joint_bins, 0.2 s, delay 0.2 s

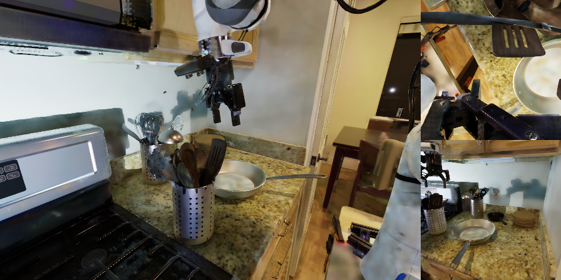R joints -2 -12 14 -121 1 99 122, 435 101 314, -17 -7 -98, 93 -36 -14, 88. Camera 120 567 452, 59 -74 -31, -78 -63 2

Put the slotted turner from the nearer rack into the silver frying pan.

129 128 127 128 128 128 128 254
